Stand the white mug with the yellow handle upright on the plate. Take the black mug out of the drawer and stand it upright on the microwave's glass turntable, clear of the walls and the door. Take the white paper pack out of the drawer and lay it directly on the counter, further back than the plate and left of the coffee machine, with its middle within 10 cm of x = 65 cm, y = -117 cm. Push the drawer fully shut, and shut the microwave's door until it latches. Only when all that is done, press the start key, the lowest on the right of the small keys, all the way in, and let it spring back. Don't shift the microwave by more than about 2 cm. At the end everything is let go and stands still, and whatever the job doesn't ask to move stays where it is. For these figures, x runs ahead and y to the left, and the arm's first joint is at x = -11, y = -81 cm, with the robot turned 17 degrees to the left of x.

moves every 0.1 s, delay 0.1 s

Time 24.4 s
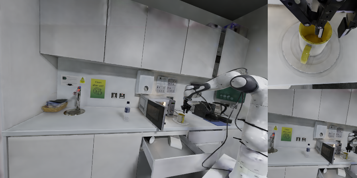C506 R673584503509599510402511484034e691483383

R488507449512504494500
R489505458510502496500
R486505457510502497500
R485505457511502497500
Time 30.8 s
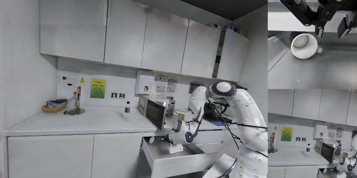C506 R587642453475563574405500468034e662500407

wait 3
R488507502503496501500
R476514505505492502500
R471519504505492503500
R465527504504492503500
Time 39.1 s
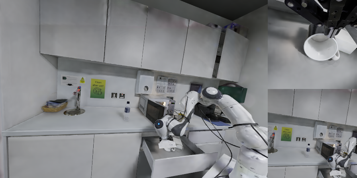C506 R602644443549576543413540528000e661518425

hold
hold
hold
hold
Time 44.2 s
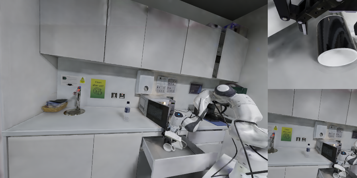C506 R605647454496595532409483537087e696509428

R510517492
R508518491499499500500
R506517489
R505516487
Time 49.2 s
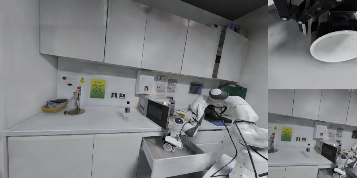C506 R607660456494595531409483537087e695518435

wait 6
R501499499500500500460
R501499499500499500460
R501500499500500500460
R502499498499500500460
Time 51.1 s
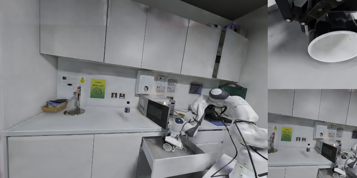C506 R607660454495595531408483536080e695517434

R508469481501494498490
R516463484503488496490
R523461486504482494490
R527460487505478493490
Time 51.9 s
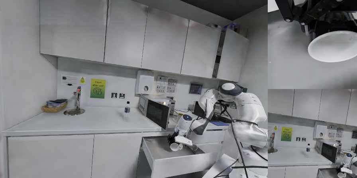C506 R616645442492595529401490504080e701501420

R516479499505490495490
R507486503505495497490
R500489505504497499490
R496490505502498500490
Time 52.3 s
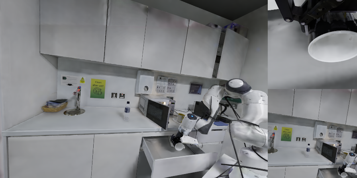C506 R621642440494595532400495496080e699494410

R495491506
R495492505
R496493506
R497496505
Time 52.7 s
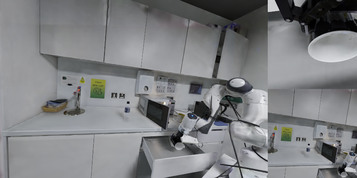C506 R620640441493594532400495495080e697492408

R498498504
R498499502
hold
hold
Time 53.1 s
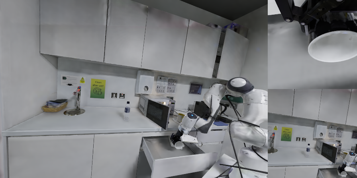C506 R620639442493594533400495494080e697491406

hold
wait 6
R506491501499492498490
R512480504498484495490
R520472507497478493490
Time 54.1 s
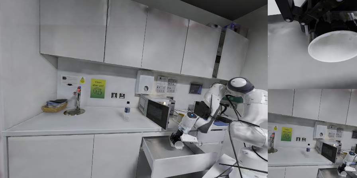C506 R619637442491595530401495488080e699490404

R529469509499475491490
R534470508500474489490
R534472505499473488490
R530471504498473489490
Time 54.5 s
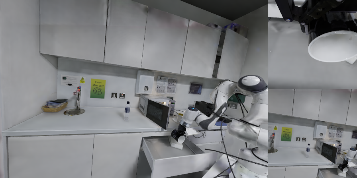C506 R626627446493596528407504463080e708488395

R523467503497473491490
R518465504497473492490
R516465506498474492490
R513466508501474492490
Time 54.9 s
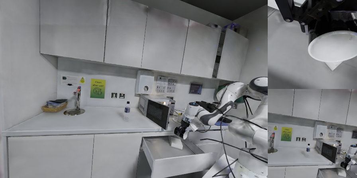C506 R633618449496597525422512439080e725492393

R512467512503474491490
R509469516506475490490
R508470520508475490490
R507471523510475490490
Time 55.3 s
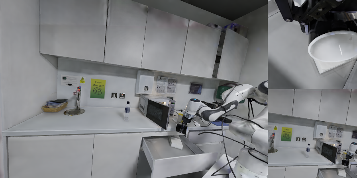C506 R635610452497596527442520421080e736496391

R507471526512475490490
R508472528513476490490
R508471529514476490490
R508471530514476490490
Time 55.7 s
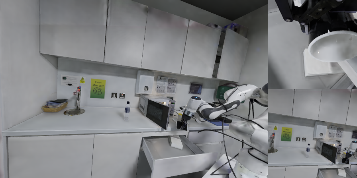C506 R636603457497594535467532411080e740498389

R508471531514476490490
R507471531514476490490
R507470531515477490490
R506471532515477490490
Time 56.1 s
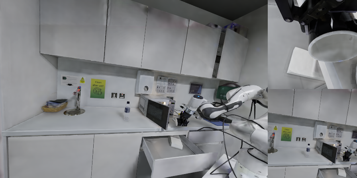C506 R637597464494590544494544410080e743500388

R505472533515477489490
R503474534516478489490
R501475535516478489490
R498478537516479488490
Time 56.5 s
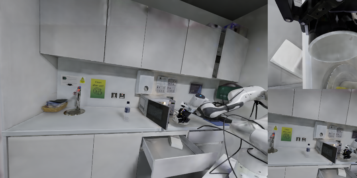C506 R638591471492584553520554418080e746502387

R496480538516479488490
R494483540516479488490
R492486541517479488490
R489489543517480487490
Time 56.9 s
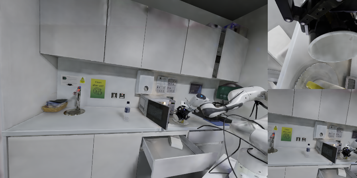C506 R638586480490577563544560433080e746502387

R487490544518481486490
R485491545518481485490
R485491545518481485490
R485491546519482485490
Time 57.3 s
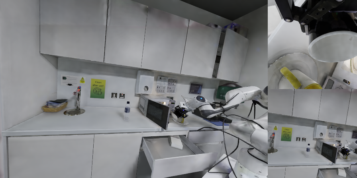C506 R636585489486569571564561453080e742501391

R485490546519482485490
R485490546519482485490
R484490545518482485490
R482491545518482484490
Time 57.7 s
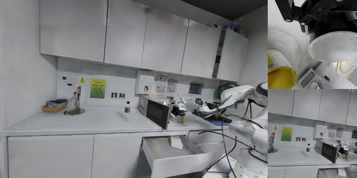C506 R634584500482559579580555477080e737499396

R480492544519482484490e470495525
R476494543519483483490e467496527
R473495541519484483490
R467498539519486482490
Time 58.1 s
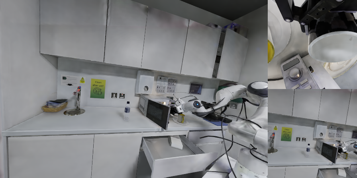C506 R629584510477550584591542500080e730499403

R463499538519487481490
R461500536519490481490
R462499533518493483490
R465498529517495485490
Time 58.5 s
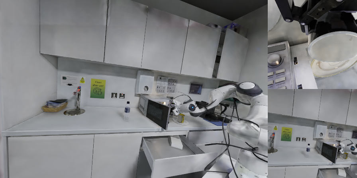C506 R619587518474542587596523517080e722501412

R476495522513497490490
R482494519512498492490
R486494518511499494490
R487495517511499494490
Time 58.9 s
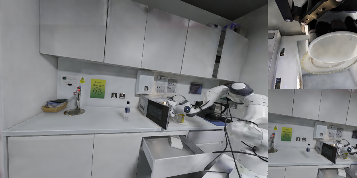C506 R612588522475538589597511522080e715502418

R487496515510499495490e476498506
R487496513509499496490e477498505
R487495513509499497490
R488493513509500497490
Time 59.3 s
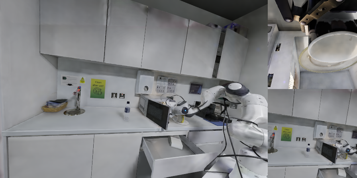C506 R609590524475536590597505524080e711503420

R489493512509500497490
R490493511508500497490
R492493509507500498490
R495493508506500500490
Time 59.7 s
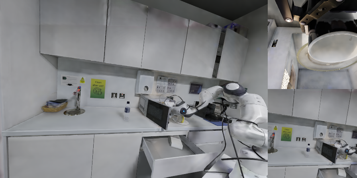C506 R607590525476534591597501525080e709504421

R497493508506500501490
R498493507506500501490
R498494507505500501490
R497495505504501502490
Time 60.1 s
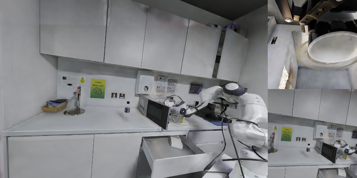C506 R607589526476532592597499526080e708504421

R497496503503501502490
R498497501
R500498500
R502498499
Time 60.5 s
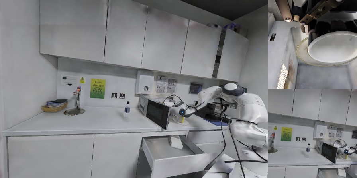C506 R605588527476529593597500525080e707504422

R503499500
R502499499
R502500499
R501500498
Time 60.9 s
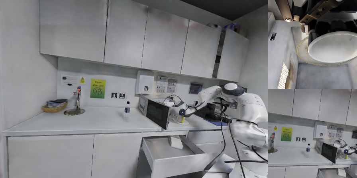C506 R606588528476528593597500525080e706504422

R501501498
R501502498
R501502498
R501502498
R501502498
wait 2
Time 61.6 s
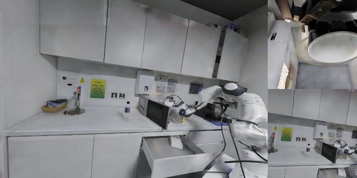C506 R606588527476529593597499525080e706504421

hold
hold
hold
hold
hold
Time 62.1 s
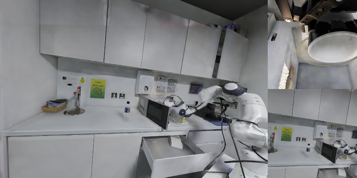C506 R606588527476529593597499525080e706504422

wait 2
R492500513
R485501526499501500490
R484501526
R477505535498501500490
R473510540497502500490e481531530
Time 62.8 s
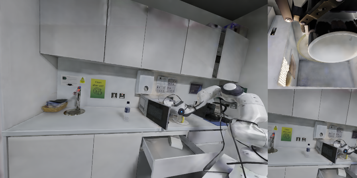C506 R604585533478526594597500523080e703505424

R477514534496501499490e484529528
R475518538495501499490
R474520541495501498490
R480521535495501498490
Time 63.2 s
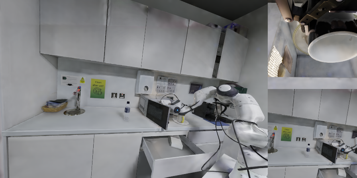C506 R599584541479525594598501522080e699509428

R479524538495501498490
R480528538494501498490e480539528
R483528532494501498490e482535524
R483529531495500497490
